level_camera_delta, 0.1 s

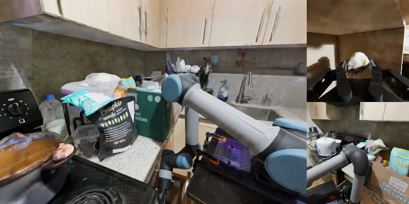R 45 706 393, -18 63 -76, -24 -77 -59, 47. Camera 885, 0 31 95, 100 -1 0

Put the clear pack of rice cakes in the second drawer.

R509530496510495492501
